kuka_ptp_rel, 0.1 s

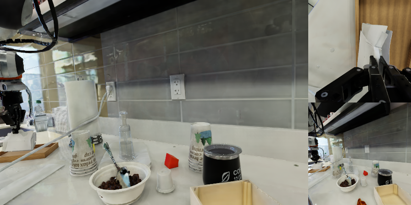R joints 42 36 35 -87 -23 116 120, 653 -245 126, -1 -1 -100, 79 -62 0, 9. Camera -322 -135 276, 71 -70 -9, -70 -71 -7

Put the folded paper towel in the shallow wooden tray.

PTP_REL {A1 1.27, A2 2.77, A3 -0.88, A4 3.72, A5 -0.52, A6 -0.81, A7 -0.75}
GRIP(0.0)
